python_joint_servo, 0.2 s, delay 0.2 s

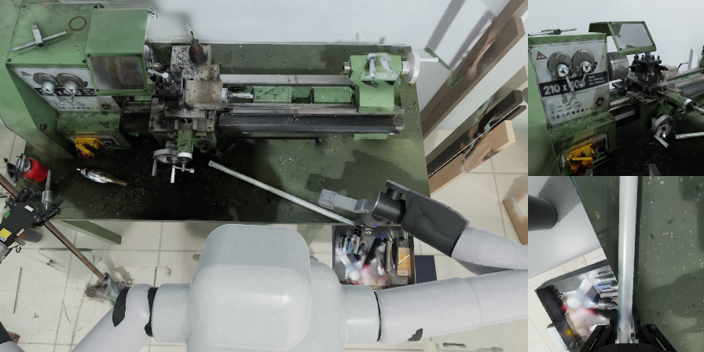R joints 90 81 -121 -130 43 59 23, 244 -261 18, 3 6 -100, 92 -40 0, 16. L joints 66 43 -69 -89 -60 0 -72, 258 540 249, 85 -45 -25, -47 -88 0, 70. Camera 16 -3 1133, 32 1 -95, 2 -100 -1
right.servo_j([1.563, 1.413, -2.118, -2.266, 0.745, 1.026, 0.410])
right.gripper.move(0.016)
left.servo_j([1.158, 0.755, -1.212, -1.561, -1.043, 0.004, -1.264])
left.gripper.move(0.070)

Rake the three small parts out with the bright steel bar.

right.servo_j([1.547, 1.503, -2.125, -2.301, 0.784, 1.076, 0.349])
right.gripper.move(0.000)
